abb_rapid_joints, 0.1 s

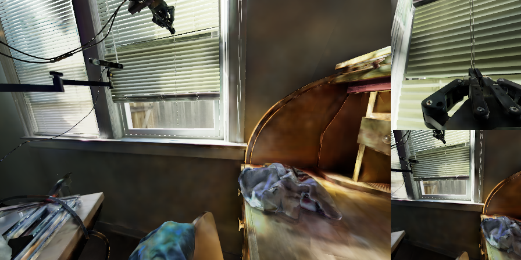R joints 21 -9 22 -98 5 142 -2, 486 480 668, 57 56 -60, -70 72 0, 5. Camera 409 -276 316, 21 96 -20, 97 -22 -6
MoveAbsJ [20.9,-9.5,22.4,-98.1,4.7,141.7,-1.5], vmax, fine, tool0;
g_MoveTo 4.8;

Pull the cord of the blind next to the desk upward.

MoveAbsJ [19.7,-7.4,22.0,-101.9,3.1,143.9,-0.7], vmax, fine, tool0;
g_MoveTo 0.0;
